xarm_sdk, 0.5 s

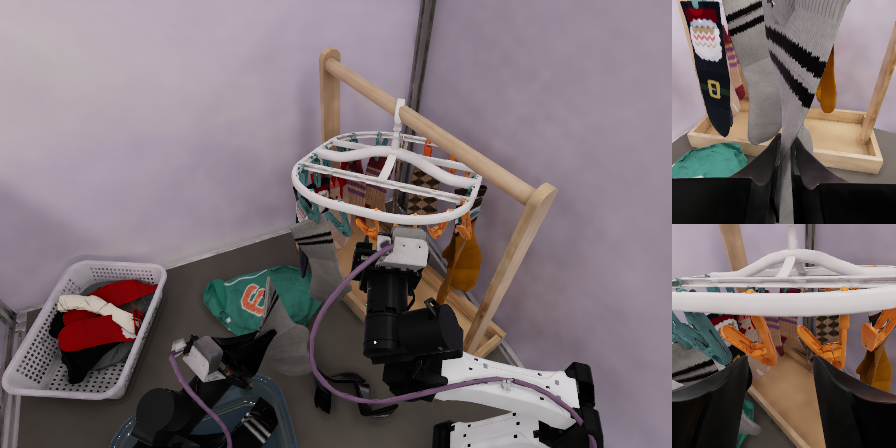R 261 -250 476, 88 -45 15, -44 -89 -9, 50. L 262 -32 326, 41 -86 29, -90 -43 2, 4. Camera -121 -16 1013, 62 -24 -74, -38 -93 -1
right.set_servo_cartesian([261.0, -249.9, 476.1, -31.8, -80.1, -175.1])
right.set_gripper_position(491)
left.set_servo_cartesian([261.9, -32.2, 325.6, 4.0, -72.9, 111.5])
left.set_gripper_position(43)

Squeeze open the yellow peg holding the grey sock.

right.set_servo_cartesian([223.6, -214.7, 477.8, 0.8, -78.8, -195.4])
left.set_servo_cartesian([259.7, 49.4, 302.2, -1.4, -75.9, 126.6])
left.set_gripper_position(0)
